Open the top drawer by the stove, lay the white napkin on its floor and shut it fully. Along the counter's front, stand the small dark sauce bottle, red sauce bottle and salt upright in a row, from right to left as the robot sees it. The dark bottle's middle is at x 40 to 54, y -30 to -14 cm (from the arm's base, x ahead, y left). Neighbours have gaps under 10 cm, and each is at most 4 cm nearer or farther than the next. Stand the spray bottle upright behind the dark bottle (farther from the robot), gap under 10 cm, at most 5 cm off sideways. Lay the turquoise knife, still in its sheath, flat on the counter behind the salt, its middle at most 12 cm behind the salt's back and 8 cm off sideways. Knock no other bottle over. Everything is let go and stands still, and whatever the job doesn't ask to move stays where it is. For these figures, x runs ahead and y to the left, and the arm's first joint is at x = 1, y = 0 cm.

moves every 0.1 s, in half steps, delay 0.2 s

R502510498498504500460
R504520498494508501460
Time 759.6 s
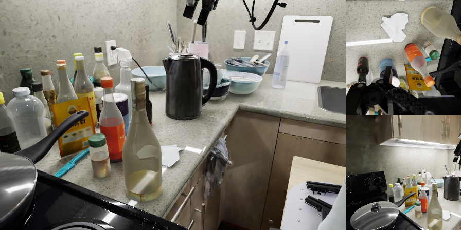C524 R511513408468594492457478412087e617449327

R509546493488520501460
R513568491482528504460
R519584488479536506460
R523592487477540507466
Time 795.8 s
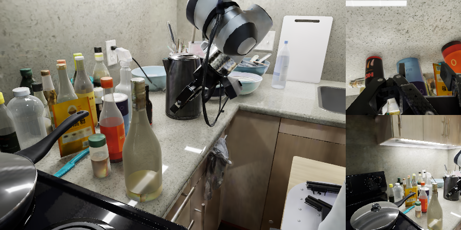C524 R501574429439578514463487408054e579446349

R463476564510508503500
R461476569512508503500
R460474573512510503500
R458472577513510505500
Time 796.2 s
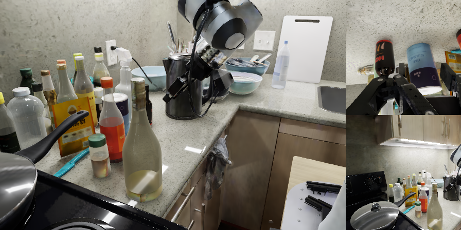C524 R495569439438576520460492409054e573447351

R465478564510508503500
R468482558510508503500
R474486553508506503500
R477486549508506503500
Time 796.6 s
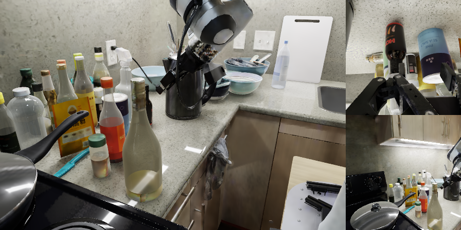C524 R490565447438574525457495410054e569448352

R481488544508506501500
R486488540506506501500
R491492531506506501500
R493494527504506504500
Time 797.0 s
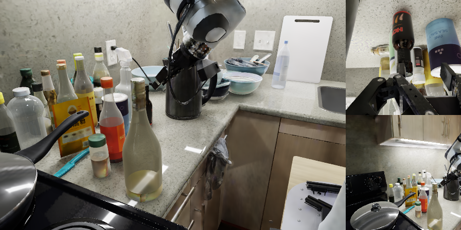C524 R486563453438573529456498410054e565450353

R493494525504504504500
R493492525504504504500
R493492527504504504500
R495492527504504504500
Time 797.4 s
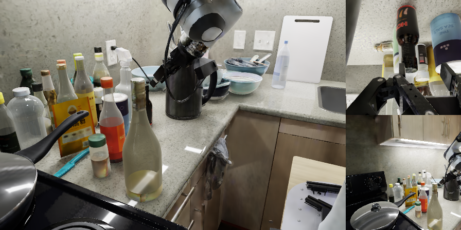C524 R485562456438572531455499411054e563450354

R496496523
R500498518
R502498514
R503498512
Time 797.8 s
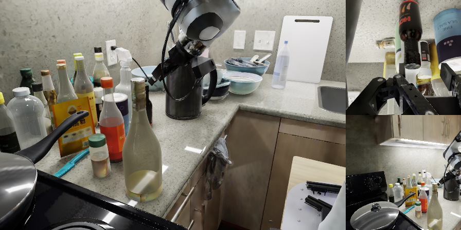C524 R484561458438572532454500411054e562451354

R503498512
R503498510
R501500506
hold
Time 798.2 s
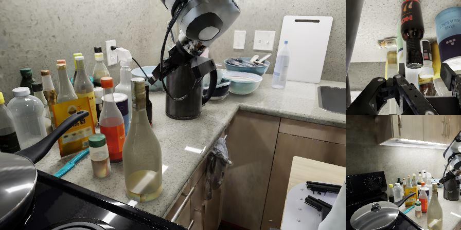C524 R484561459438571533453500412054e561451354

hold
R498500496
hold
hold
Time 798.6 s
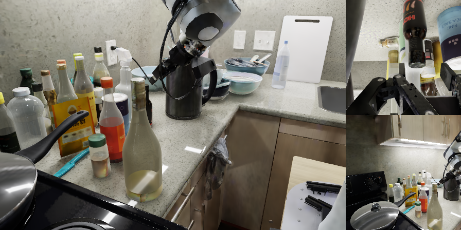C524 R484561459438571533453500412054e561451354

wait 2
R490508505
R479516510
R460536520
R445552530
R442564537
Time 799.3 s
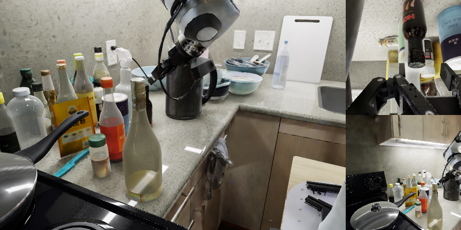C524 R483562460437570534453500412054e559452355

R442570539
R450562536
R457550533
R470530523
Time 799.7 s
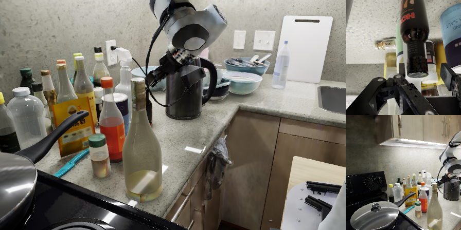C524 R475570463437571533453500412054e550458358

R482512516
R489500511500498500460
R495492507500498502460
R496490502500498502460
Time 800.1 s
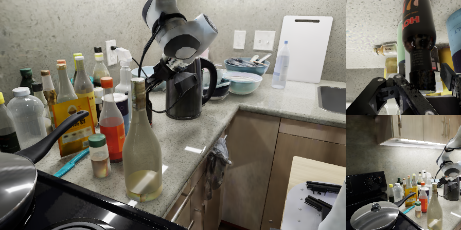C524 R472575466439571534453501412053e544463360

R496492500498498502460
R507478493498498502466
R517462488498498500466
R528446483498498500466
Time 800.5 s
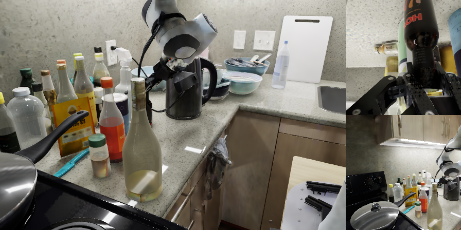C524 R471575467438571534453501412034e544463360

R540430478498496502490
R565434469498496502490
R586446458496494502490
R586460454496492502490
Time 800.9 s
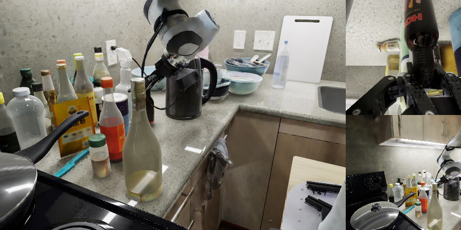C524 R474572467438571534454502411034e546461360

R589470448496490502490
R591474446496486504490
R594476443496484504490
R577476449496486504490
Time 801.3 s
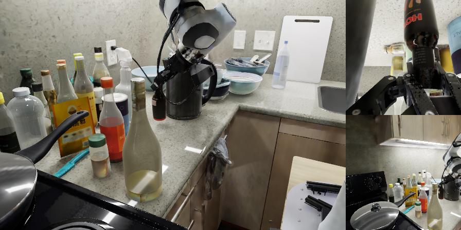C524 R486569464439572533455502411034e555455358

R577474447497486506490
R578474445497486506490
R584476444497484506490
R584478444497486506490
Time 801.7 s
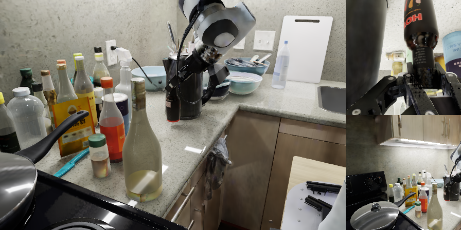C524 R499569460438573530459502409034e565451357

R577480447497486508490
R559480451497488508490
R538492458497490508490
R522502465499492506490
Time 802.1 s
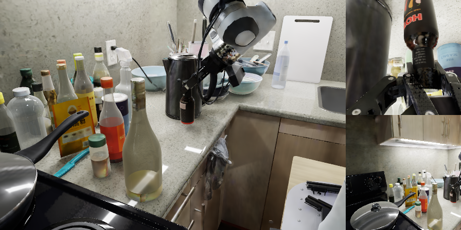C524 R510569457437573528462502408034e572448355

R513510470499492506490
R507512475499494506490
R504504483499496506490
R503506490499498506490
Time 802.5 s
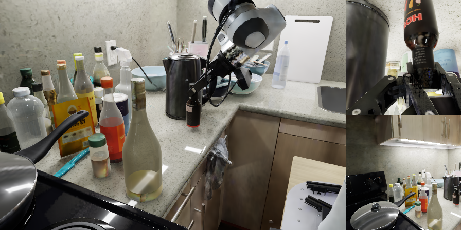C524 R515571454436572526465502406034e576447355

R501508494496498504490
R501512494
R502514496
R502512498
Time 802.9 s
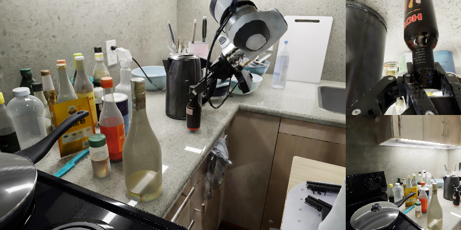C524 R515572452435572525466502406034e575447355

R500504498
hold
R498494500
R500494500
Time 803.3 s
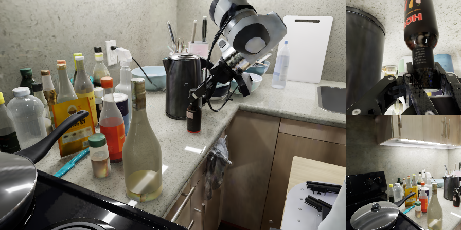C524 R515575452435572524466501406034e573448356

R500494500
R500494500
R498496500
R498496498
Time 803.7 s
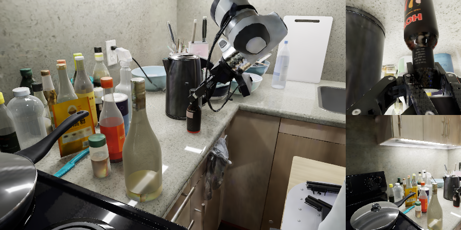C524 R515575452434572524466500406034e573448356

R496498498
R496498498
R496498498
hold
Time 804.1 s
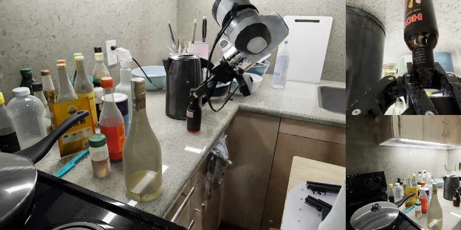C524 R515574452434571524466500406034e574448356

hold
hold
hold
hold
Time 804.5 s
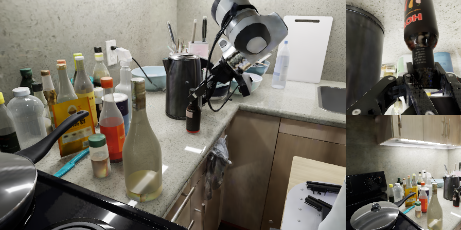C524 R515574452434571523467500406034e573448356

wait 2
R500498500500502500521
R500496500500502500521
R510486497500500500521
R519478492500500500515
R542462481500500500506
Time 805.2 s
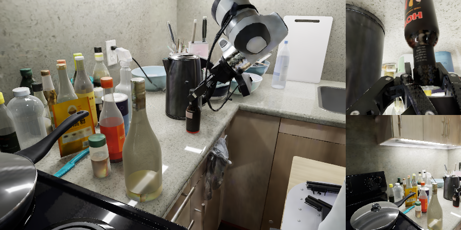C524 R515574452434571524466500406043e574448356

R561446469
R558442463498500500509
R548438461498502502509
R515450470501504506508
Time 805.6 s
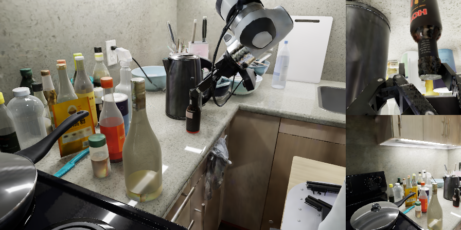C524 R519569453434571525466502406055e580447354

R486464481501506508500
R453482493503508508500
R430494504503512508500
R419504511504512504500
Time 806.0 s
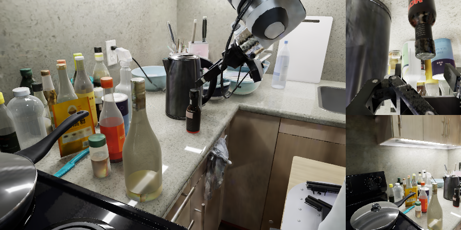C524 R520560452431567528463501407064e591445349

R414510522506512501500
R413514532508512501500
R411518536508512501500
R439522531506510497500
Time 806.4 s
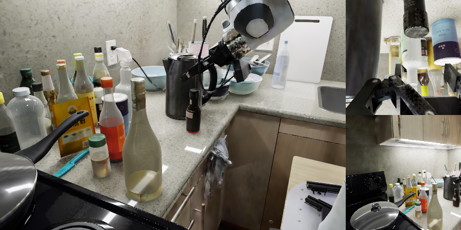C524 R506556453427560535456499410064e585445350

R439524531506510497500
R433520533506512499500
R421516535508512501500
R439520527506508497500
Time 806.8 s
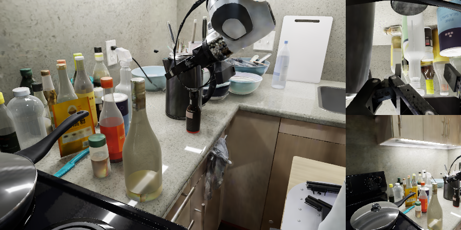C524 R495555457427555541451499413064e575447352

R435524527506508497500
R433524530506512497500
R429522530506512499500
R442524522504510498500
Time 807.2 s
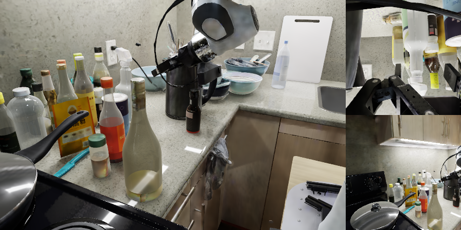C524 R484553460427550546446499416064e567449353

R450528522504508496500
R460528520504508496500
R464526518504506496500
R470526515503506494500
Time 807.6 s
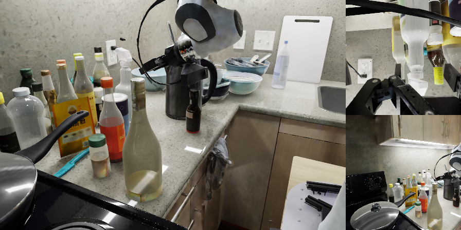C524 R476553463427547550443498418064e561451354

R473528511501504494500
R481528508501504492500
R485530508501504492500
R487530506501504492500
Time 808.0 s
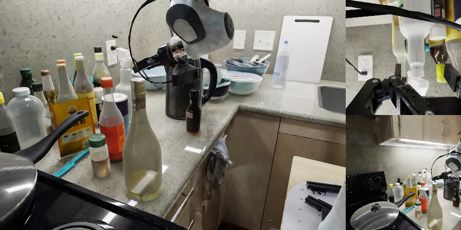C524 R471552465427544553441498420064e557453354

R485530506501502494500
R485530506501502494500
R488530503501502492500
R494530503501502492500
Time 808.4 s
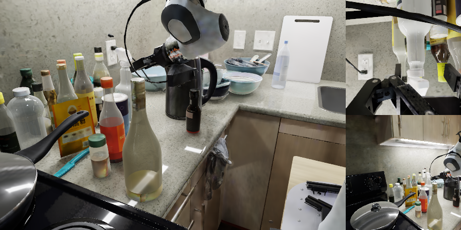C524 R468552466428543554439498421064e554454355

R498530500499500492500
R502530500499500490500
R502530500499500490500
R504530500499500492500
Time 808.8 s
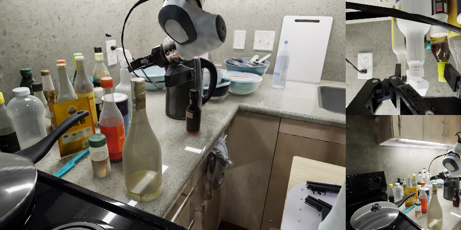C524 R467552466428543555439498421064e553455355

R502526498499500492500
R502520500
R500510502
R500502504
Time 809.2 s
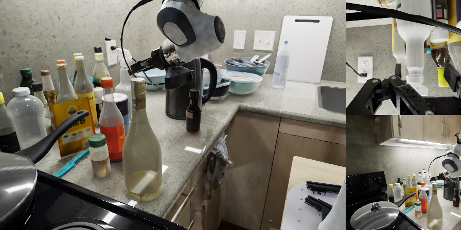C524 R467555466430545555439500421064e552456355

R503496506
R504496504
R504496500
R502498498
